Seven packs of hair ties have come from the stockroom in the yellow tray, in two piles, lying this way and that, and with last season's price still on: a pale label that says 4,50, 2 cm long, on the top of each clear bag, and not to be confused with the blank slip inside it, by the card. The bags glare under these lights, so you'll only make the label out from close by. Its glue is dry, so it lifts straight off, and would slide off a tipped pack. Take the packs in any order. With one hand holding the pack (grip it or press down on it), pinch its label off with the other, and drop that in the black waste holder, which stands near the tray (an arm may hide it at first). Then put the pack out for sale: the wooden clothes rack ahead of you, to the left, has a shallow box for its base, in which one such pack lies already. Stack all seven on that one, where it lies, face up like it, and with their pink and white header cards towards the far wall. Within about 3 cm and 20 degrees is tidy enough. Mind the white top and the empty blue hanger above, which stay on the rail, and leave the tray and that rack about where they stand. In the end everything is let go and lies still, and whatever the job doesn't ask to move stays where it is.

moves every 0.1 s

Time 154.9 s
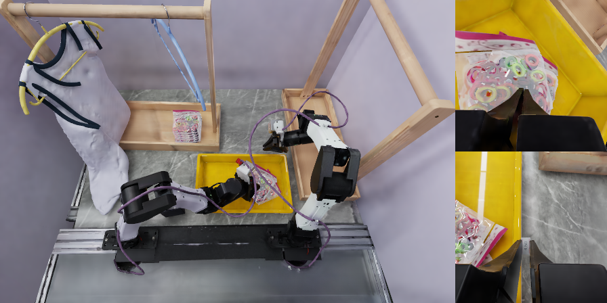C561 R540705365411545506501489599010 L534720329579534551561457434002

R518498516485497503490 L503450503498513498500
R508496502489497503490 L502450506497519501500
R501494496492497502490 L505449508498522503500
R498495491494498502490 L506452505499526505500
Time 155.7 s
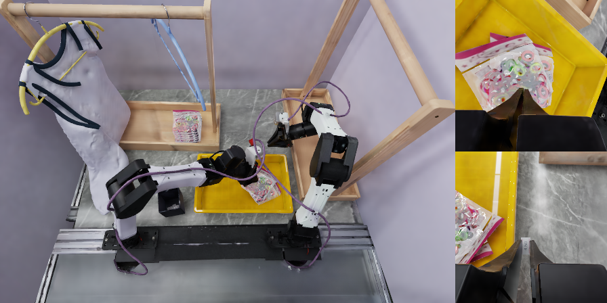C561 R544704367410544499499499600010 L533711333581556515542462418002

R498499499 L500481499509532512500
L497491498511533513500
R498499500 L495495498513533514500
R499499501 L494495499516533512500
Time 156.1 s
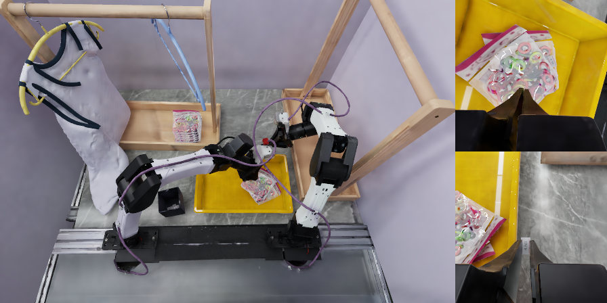C561 R544704367410543499498500600010 L532712333573569497522473406002

R499499501 L495491500518533509500
L495490501520534506500
R499499501 L496490503522535504500
R499499501 L497490503521533501500
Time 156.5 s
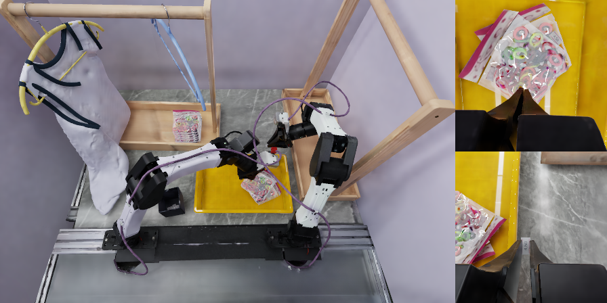C561 R544704367410543499499500600010 L530713334562578488495488401002

R499499501 L499490503521531499500
L502488503517525497500
L505485503514520495500
L509482504511514493500
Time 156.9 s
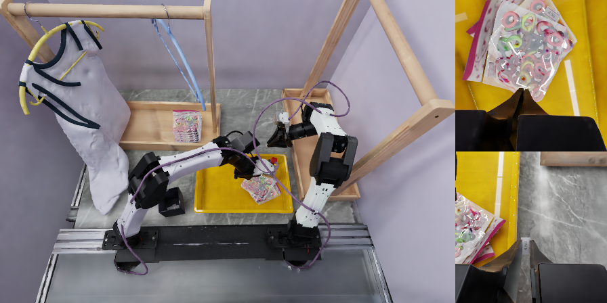C561 R544704367409542499499500600010 L526716334555582484474499403002

L511481503508509493500
L513481503506506492500
L513481503505504492500
L513480503504504492500
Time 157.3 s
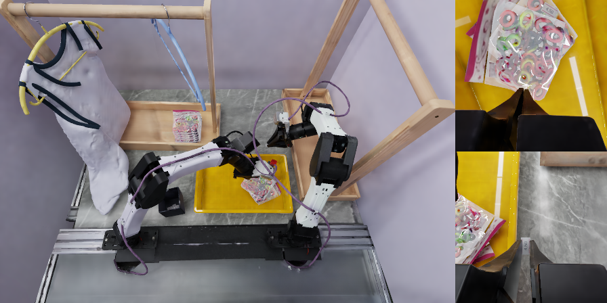C561 R544704367409542499499500600010 L526716334555582484470501405002

L513480502504503493500
L513481502503503493500
L511482502503502493500
L507487502502501495500
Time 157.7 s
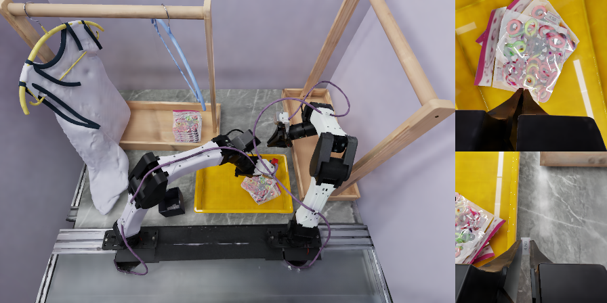C561 R544704367409542499499500600010 L528713335557580484468505405002

L504491501501500497500
L502492501
L501493501
L501493501
L501494500
L501494500
L500494500
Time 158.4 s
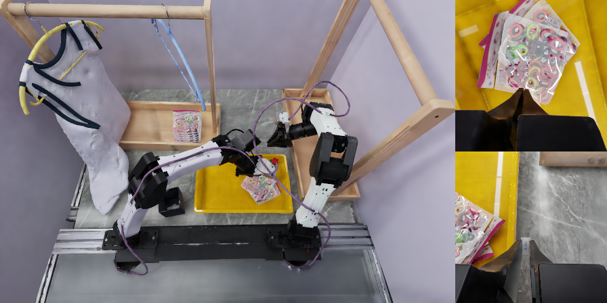C561 R544704367409542499499500600010 L529712335559580484468505406002

L500495501
L500496500
hold
hold
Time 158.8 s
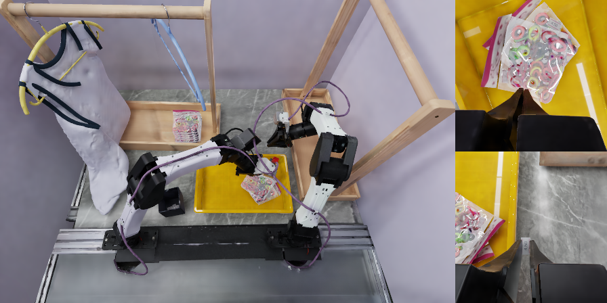C561 R544704367409542499499500600010 L529710335560579485468507406002

L499503500
L499503500
L499503500
L499503500
L499503500
L499502500
L499502500
L499509499499499502540
L498515498498499503540
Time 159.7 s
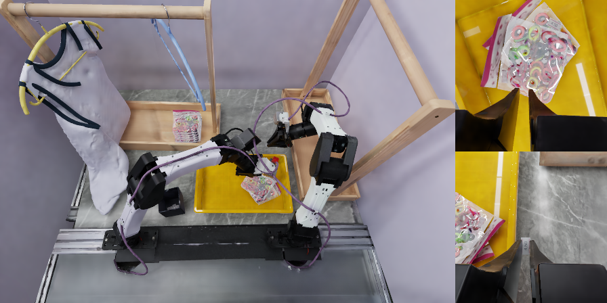C561 R544704367409542499499500600010 L529710335560579485468506405026

L498519498498498504540
L497519498498499504540
L497522498498499504540
L496526498498499505526
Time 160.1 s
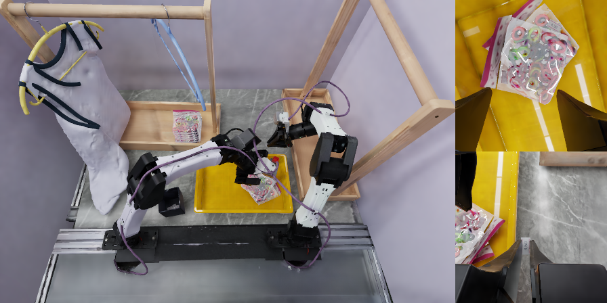C561 R544704367409542499499500600010 L530710335560579485469506405082

L496529498497499506505
L494532497497500507500
L494535497496500508500
L494537497496500508500
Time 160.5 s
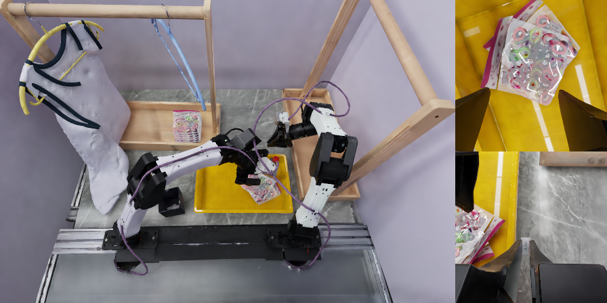C561 R544704367409542499499500600010 L530711335560579485469506405084

L494536497496500508500
L494531497497500507500
L494527497498500506500
L494526497498500506500
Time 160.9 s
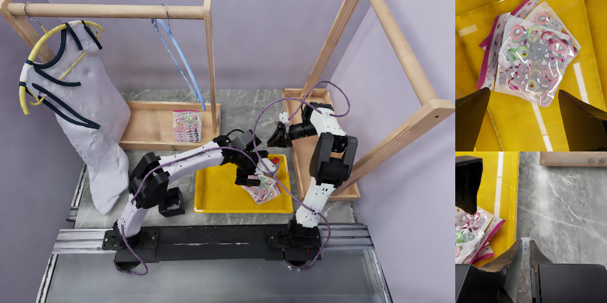C561 R544704367409542499499500600010 L530713335559579485469504405084

L494526497498500506500
L494526497498500506500
L494525497498500506500
L494521498498500505500
L495513499499500503500
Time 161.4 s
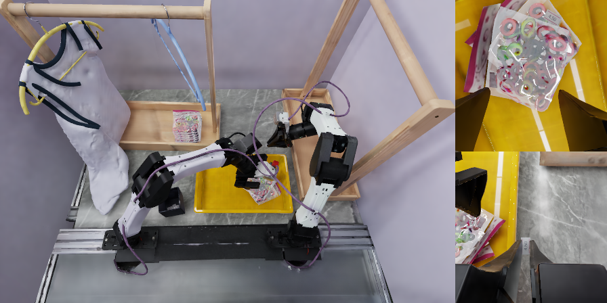C561 R544704367409542499499500600010 L529719334555582482469501405084

L498504501
L500498502
L501496502
L501496502
L501496501
L501496501
L501496500
L501496500
L501497500
L501497501
L500501501500500500500
L499505500
L499508500499500502500
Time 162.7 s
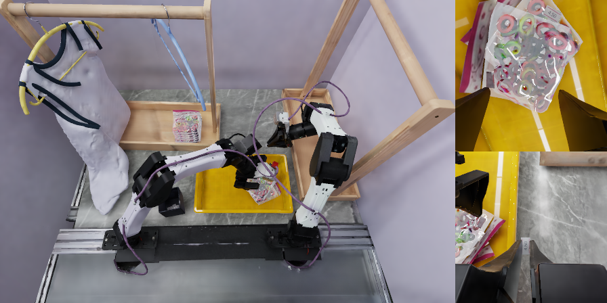C561 R544704367409542499499500600010 L528720334555582483469500405084

L499508500
L498511499499500503500
L497513499498500503500
L497516498498500504500
L497518499498500504500
L497517498498500504500
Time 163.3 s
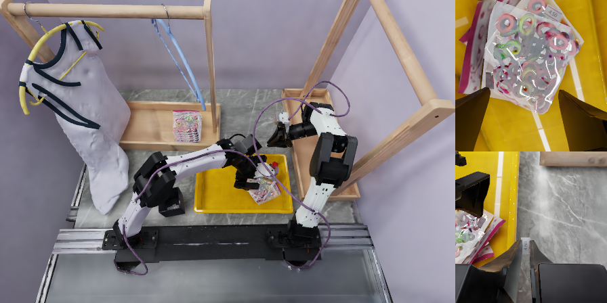C561 R544704367409542499499500600010 L528721334554582482469500405084

L497515499498500503500
L497512499498500503500
L497511499498500503500
L498511498498500503500
L498511498498500503500
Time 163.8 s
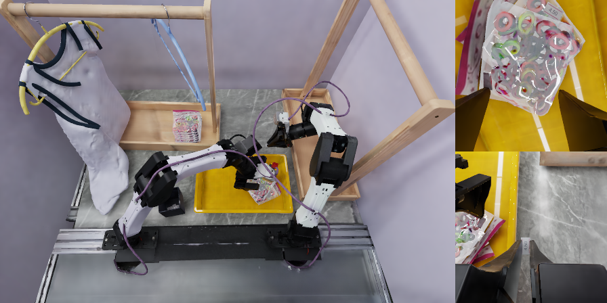C561 R544704367409542499499500600010 L528723334553583482469499405084

L498510498
L498505499
hold
L500497500
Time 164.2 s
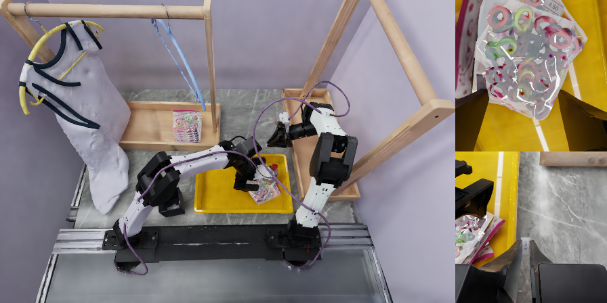C561 R544704367409542499499500600010 L528726333551584481469497405084

L500497500
L501497500
L501497500
L502496501
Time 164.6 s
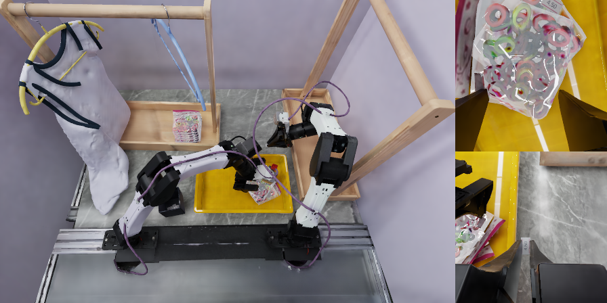C561 R544704367409542499499500600010 L527726333551584480469497405084

L502496501
L502497501
L501498501
hold
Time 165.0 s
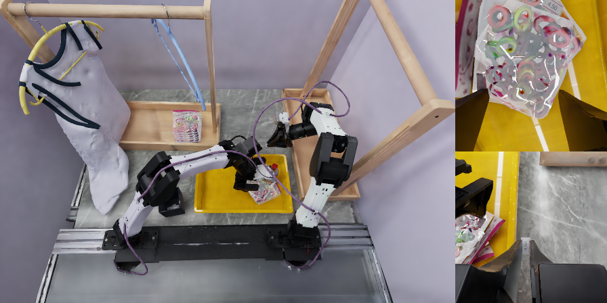C561 R544704367409542499499500600010 L527725333551584481469497405084

hold
L501499500500500499476
L501499500500500499476
L501499500500500499482
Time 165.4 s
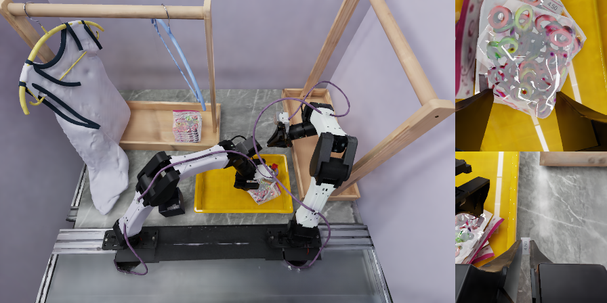C561 R544704367409542499499500600010 L527725333551584481469497405072

L501499500500500499488
L501499500500500499489
L501499500500500499489
hold
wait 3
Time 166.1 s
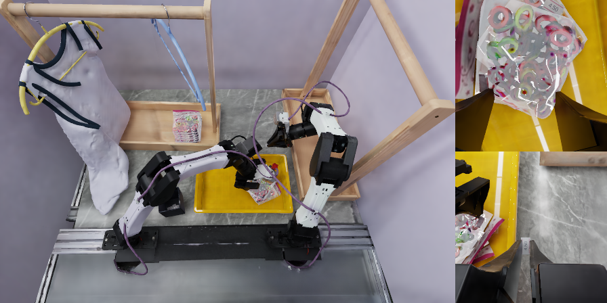C561 R544704367409542499499500600010 L528725334552583481469497405071

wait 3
L499500498
L498500498
L498500499
L498500499
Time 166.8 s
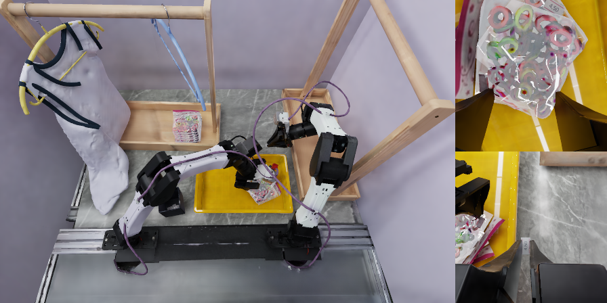C561 R544704367409542499499500600010 L528725334552583481469498405071

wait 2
L500487500501500498490
L501475501503500496490
R499500500 L490455501504495495490
R499499499 L479436502506491495490
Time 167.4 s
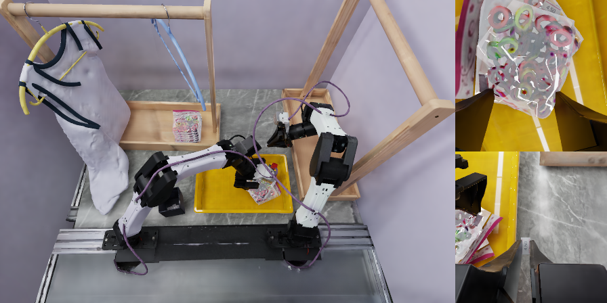C561 R544704367409542499499500600010 L527721333554582482470499405071

R488496490500498499490 L456435503507486495490
R479493482500498498490 L438443509508482496490
R460487468502495496490 L422466515507479498490
R446478461505493494490 L420481522507477499490
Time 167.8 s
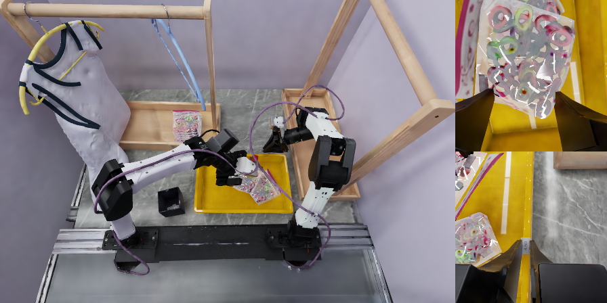C561 R537705359410543494496505600010 L507703332560580494483505402071

R437474458507492492490 L423490530507478499490
R436477460507493491490 L426492534506479500490
R436484464505493490490 L431488544505481500490
R435489467504494489490 L434487551504483501490
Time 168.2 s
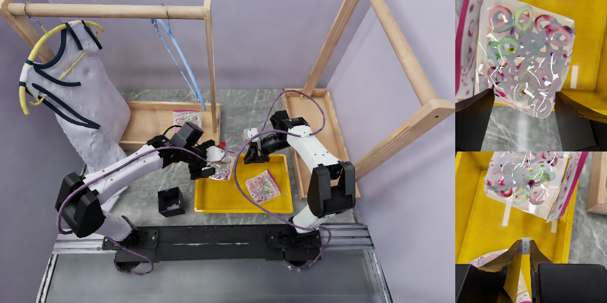C561 R515697343415550484482501598010 L483700343561579511506509401071

R433492470504494489490 L439488557502487503490
R432492470505495489490 L443490557498490504490
R431491472506495489490 L454485563496493503490
R430489474508495489490 L462486569495496502490
